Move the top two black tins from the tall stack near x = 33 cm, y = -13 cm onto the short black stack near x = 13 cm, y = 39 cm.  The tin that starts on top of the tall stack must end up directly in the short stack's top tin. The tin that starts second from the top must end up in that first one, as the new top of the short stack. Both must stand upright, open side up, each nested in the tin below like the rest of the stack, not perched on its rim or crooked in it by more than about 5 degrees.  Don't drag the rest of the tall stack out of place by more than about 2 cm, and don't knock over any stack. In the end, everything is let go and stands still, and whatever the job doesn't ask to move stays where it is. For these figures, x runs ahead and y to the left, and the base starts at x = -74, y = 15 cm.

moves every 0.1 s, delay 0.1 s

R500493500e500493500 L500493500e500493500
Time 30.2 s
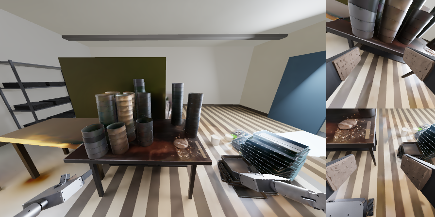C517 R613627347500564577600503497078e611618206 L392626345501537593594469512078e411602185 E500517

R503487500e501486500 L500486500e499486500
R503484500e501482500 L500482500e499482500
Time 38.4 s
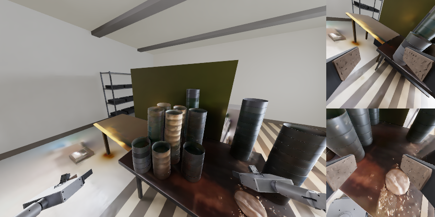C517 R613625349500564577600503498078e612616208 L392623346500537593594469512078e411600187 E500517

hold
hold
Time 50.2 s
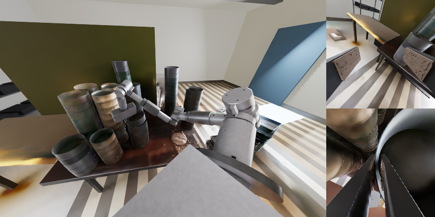C533 R426619385482593531577494564006e514599365 L342623248442537572566469569078e457600135 E460532

R502500502494500507494
R503502503496500504494e507509494
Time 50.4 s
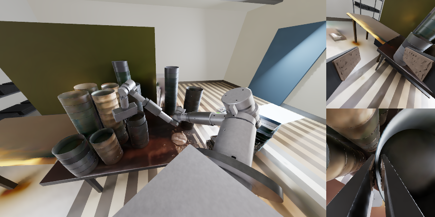C533 R426619385477594527577500564006e516601365 L342623248442537572566469569078e457600135 E460532

R502503505e501506494
R503502500
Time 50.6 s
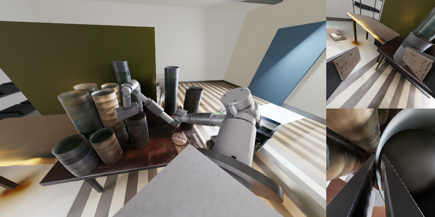C533 R427619386475594525577504564006e518602364 L342623248442537572566469569078e457600135 E460532

R504501496
R501500499501500499494
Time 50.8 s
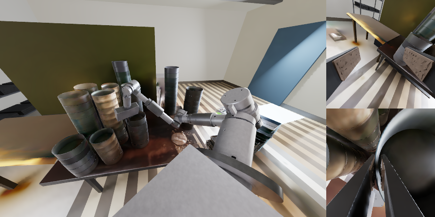C533 R427619386474593525576504565006e518603364 L342623248442537572566469569078e457600135 E460532

R499499502
R499499501500500500530
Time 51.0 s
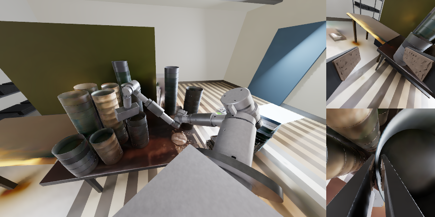C533 R427620386475593525576503565006e518603364 L342623248442537572566469569078e457600135 E460532

R499500500500500500530
R500500500500500500517
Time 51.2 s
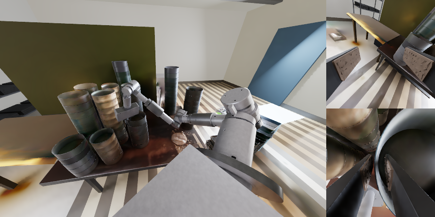C533 R427620386475594525576503564027e518603364 L342623248442537572566469569078e457600135 E460532

hold
hold
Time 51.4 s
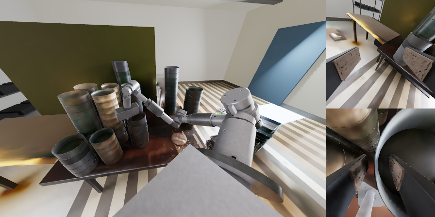C533 R427620386476594525576502564036e518603364 L342623248442537572566469569078e457600135 E460532

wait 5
R500491500
R499482501
R499469502
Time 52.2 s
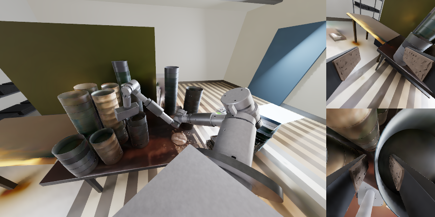C533 R427618386476594525577502564036e517602364 L342623248442537572566469569078e457600135 E460532

R501459503
R516457510500502500500
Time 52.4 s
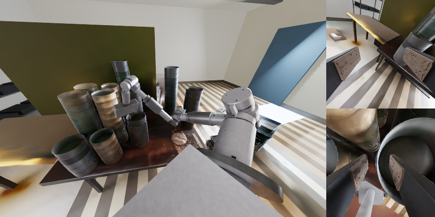C533 R427611387476594525577502564036e515598366 L342623248442537572566469569078e457600135 E460532

R530460517501504500500e500488510
R540469522501506501500e510496510
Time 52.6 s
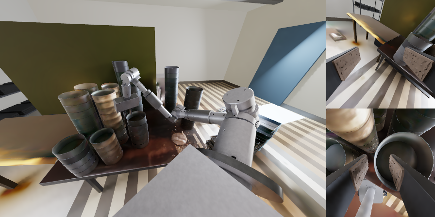C533 R431601389476594526578502563036e513594369 L342623247442537572566469569078e457600135 E460532

R546478523500507501500
R549480524500506500500
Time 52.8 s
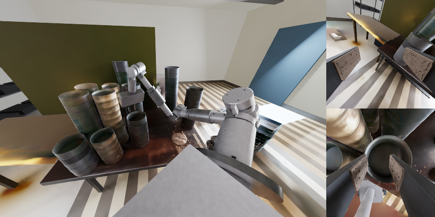C533 R443594395477593528581503558036e517593372 L342623247442537572566469569078e457600135 E460532

R549480524500506500500
R549480525500507500500
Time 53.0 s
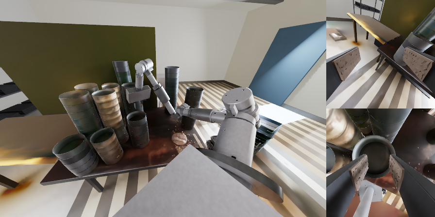C533 R451591399478593528583503556036e521593375 L342623248442537572566469569078e457600135 E460532

R549481524500507500500
R549480525501507500500
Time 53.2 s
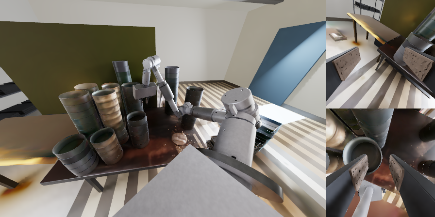C533 R462587404480593529586503551036e526592378 L342623248442537572566469569078e457600135 E460532

R548480524500506500500
R549480525500506500500
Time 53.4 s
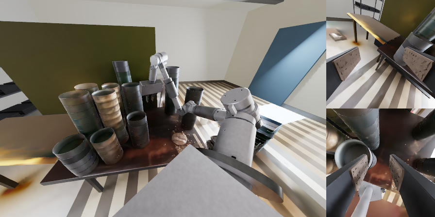C533 R472583409481593531588502547036e532590382 L342623248442537572566469569078e457600135 E460532

R549480525500507500500
R549480524500507500500
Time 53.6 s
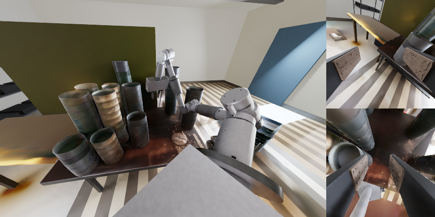C533 R483579414483593531590502543036e537587385 L342623248442537572566469569078e457600135 E460532

R549479524501507501500
R550479524501507501500e540482515
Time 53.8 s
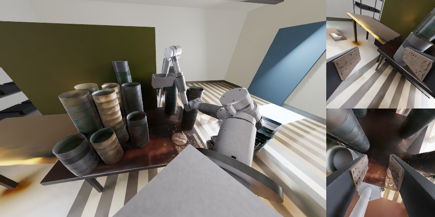C533 R493574420484593532592503538036e544585388 L342623248442537572566469569078e457600135 E460532

R549480524500506500500e543480514
R550480525500506500500
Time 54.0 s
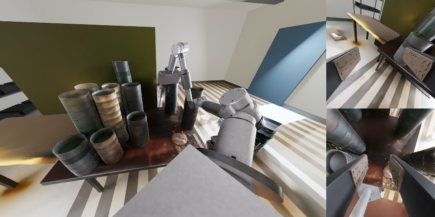C533 R504570424485593534594503534036e552581391 L342623248442537572566469569078e457600135 E460532

R550482524500507500500
R551484524500507500500
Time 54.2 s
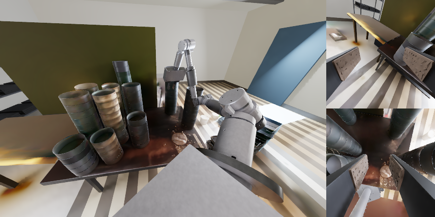C533 R514566430486593534596503529036e560577393 L342623248442537572566469569078e457600135 E460532

R551486524501507500500
R551489524500507500500e546484499
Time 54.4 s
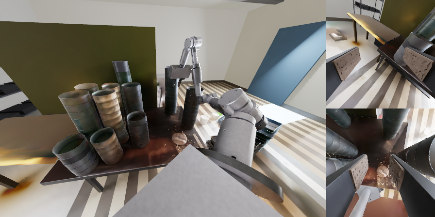C533 R525563435488593535597503525036e568574394 L342623248442537572566469569078e457600135 E460532

R552491524500507500500e547484496
R549494523500507499500
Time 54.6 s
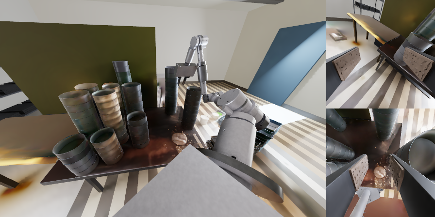C533 R536561440490593535598503520036e577571393 L342623248442537572566469569078e457600135 E460532

R543496520500506499500
R535497516500504500500
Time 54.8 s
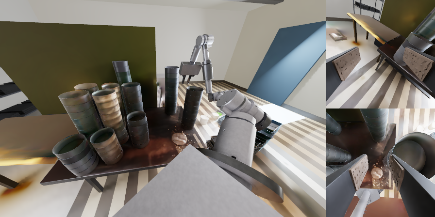C533 R546560445492593536599503515036e584569392 L342623248442537572566469569078e457600135 E460532

R528499513500503500500
R520500509500503500500e519494494
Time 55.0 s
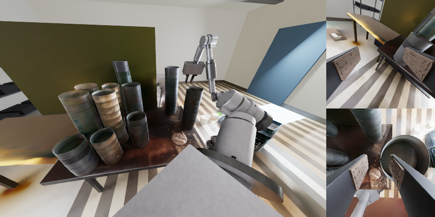C533 R553559448493593536599503513036e589568391 L342623248442537572566469569078e457600135 E460532

R514500506e516495495
R508500503
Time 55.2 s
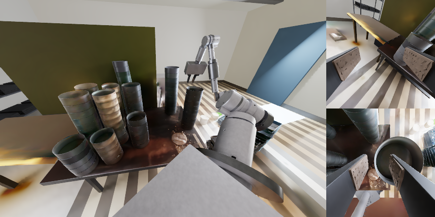C533 R557559450493593536599503511036e592567390 L342623248442537572566469569078e457600135 E460532

R502499501
hold
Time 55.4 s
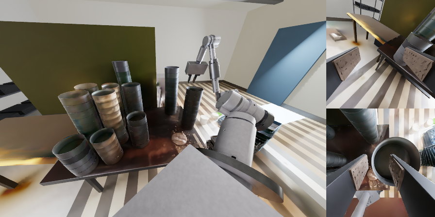C533 R558560450494593536599503510036e594567390 L342623248442537572566469569078e457600135 E460532

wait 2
R496507500
R493514500
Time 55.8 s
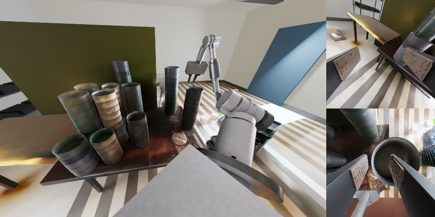C533 R558560450493593536599503510036e594567390 L342623248442537572566469569078e457600135 E460532

R490521499501500500500
R487527499
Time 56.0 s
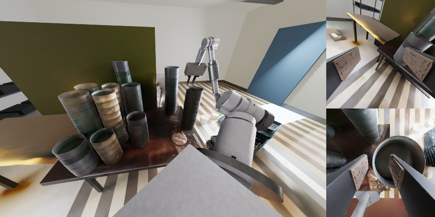C533 R556563450493593536599503511036e593570389 L342623248442537572566469569078e457600135 E460532

R490528498501500500500
R493526498
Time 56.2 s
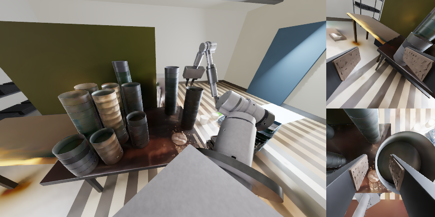C533 R554569450493593537599503511036e592575387 L342623248442537572566469569078e457600135 E460532

R496524499
R499523499
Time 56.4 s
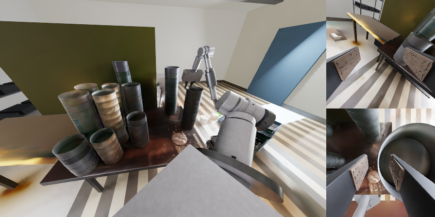C533 R552574450493592538599503511036e593579385 L342623248442537572566469569078e457600135 E460532

R500518499
R500513500
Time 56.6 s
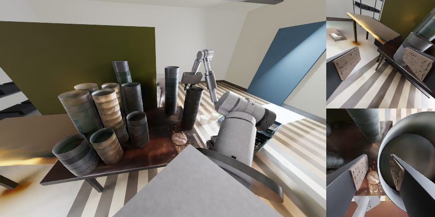C533 R552579450493592538599503511036e593582383 L342623248442537572566469569078e457600135 E460532

R500506500500501500464
R500501500500501500464
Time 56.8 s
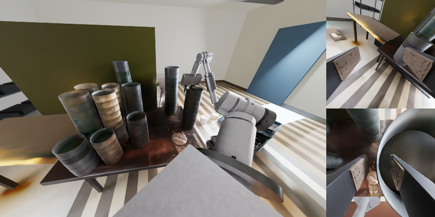C533 R552581450493592538599503511026e593584382 L342623248442537572566469569078e457600135 E460532

R500500500500500500483
R500500500500500500494
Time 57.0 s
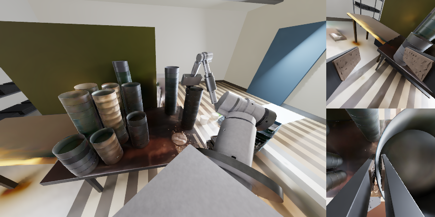C533 R552581450494592538599503510006e593584382 L342623248442537572566469569078e457600135 E460532

R500499500500500500494
R500500500500500500494
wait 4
R500492500
R500484500
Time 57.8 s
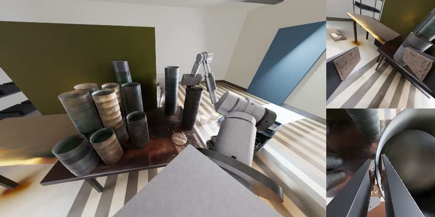C533 R552581450494593537599502510006e593583383 L342623248442537572566469569078e457600135 E460532

R492477497500498500494
R485473493500497500494
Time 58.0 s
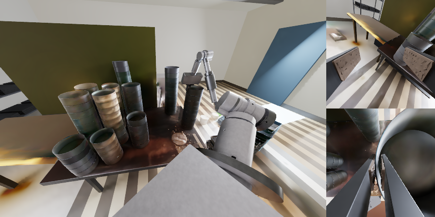C533 R552578449494593537599503510006e593581384 L342623248442537572566469569078e457600135 E460532

R467483484500493500494
R452495475500490500494
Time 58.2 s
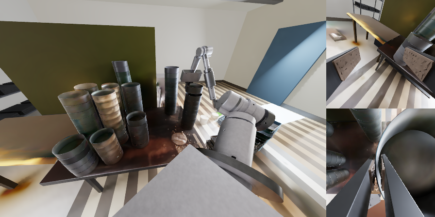C533 R547573447493593537599503513006e589579387 L342623248442537572566469569078e457600135 E460532

R446500472500489500494
R445501472500488500494
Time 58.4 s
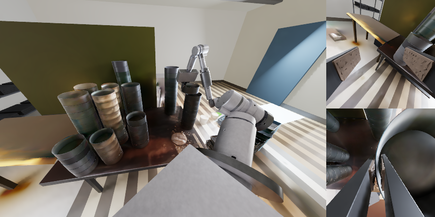C533 R537572442490593536598502521006e583579389 L342623248442537572566469569078e457600135 E460532

R444501472500488500494
R445503472500489500494e470501506
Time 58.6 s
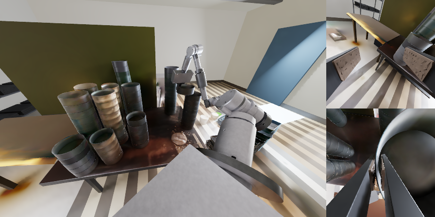C533 R525573436487593535596502529006e576580390 L342623248442537572566469569078e457600135 E460532

R445505472500488500494e471502503
R446508472500488500494
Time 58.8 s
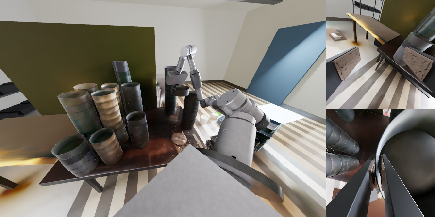C533 R513574429484593533593503537006e569581391 L342623248442537572566469569078e457600135 E460532

R446512472500490501494
R446516472500490500494
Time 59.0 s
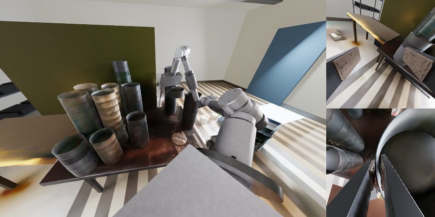C533 R502576424482593532590503544006e562582391 L342623248442537572566469569078e457600135 E460532

R448518473499490500494
R448521473499490500494
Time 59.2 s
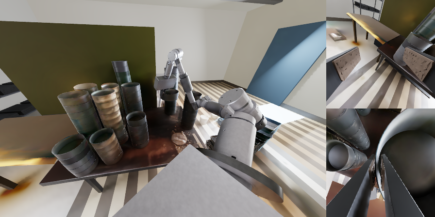C533 R487581416479593530585503552006e553585389 L342623248442537572566469569078e457600135 E460532

R448522474500490500494
R448522473500490500494
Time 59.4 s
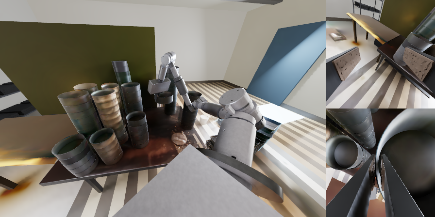C533 R479584412477593528582503557006e549587388 L342623248442537572566469569078e457600135 E460532

R453520476500491500494
R457520477500492500494
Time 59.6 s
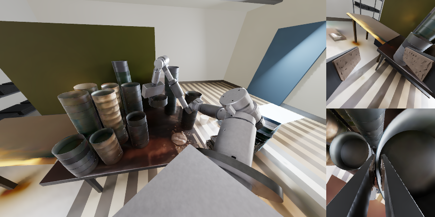C533 R468589407475593527578503563006e543590386 L342623248442537572566469569078e457600135 E460532

R464516481499493500494
R471512485499494500494
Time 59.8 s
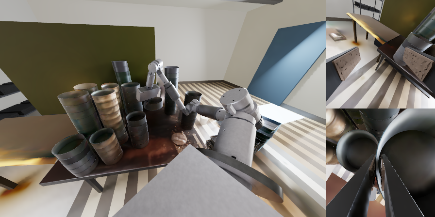C533 R459593402474593525574503567006e538591383 L342623248442537572566469569078e457600135 E460532

R480508489500496500494
R487505493
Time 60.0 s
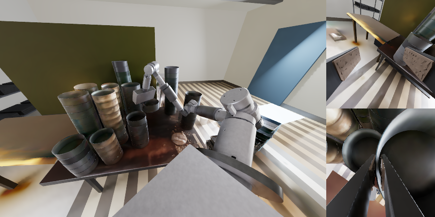C533 R454596399473593523572504569006e535592382 L342623248442537572566469569078e457600135 E460532

R493503497
R498500499
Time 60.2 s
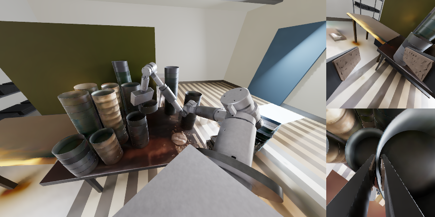C533 R452597398473593523571503570006e534593381 L342623248442537572566469569078e457600135 E460532

hold
hold
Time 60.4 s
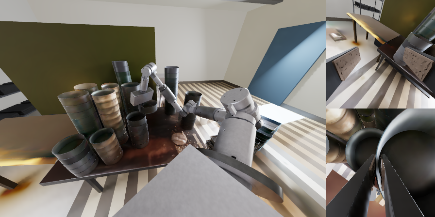C533 R451597398472593523571503570006e533593381 L342623248442537572566469569078e457600135 E460532

R494501497502499499494
R488502494503498499494
R481503491503499498494
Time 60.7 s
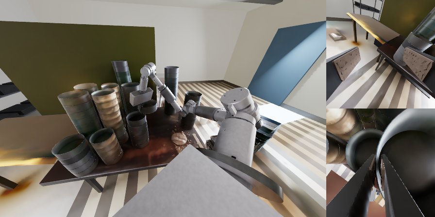C533 R450597397473593525571502571006e532592381 L342623248442537572566469569078e457600135 E460532

R475504489503499497494
R474504488503499497494
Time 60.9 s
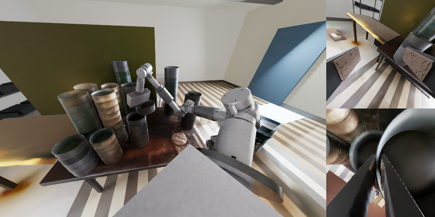C533 R444598395475593527570498571006e527591380 L342623248442537572566469569078e457600135 E460532

R474505488503500497494
R477506489503500498494e476502485
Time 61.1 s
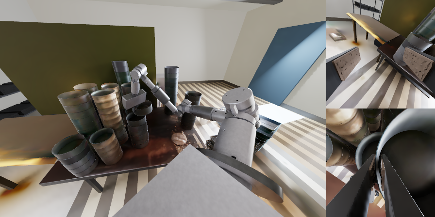C533 R440599393477593529570496571006e523591378 L342623248442537572566469569078e457600135 E460532

R481505491503499498494e479504484
R485505491
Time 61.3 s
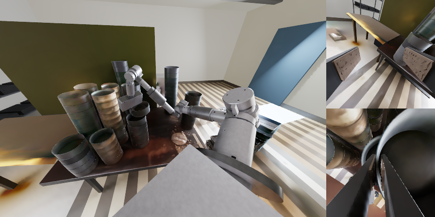C533 R435601391478593531570493571006e519591375 L342623248442537572566469569078e457600135 E460532

R487504492501500498494
R490506493
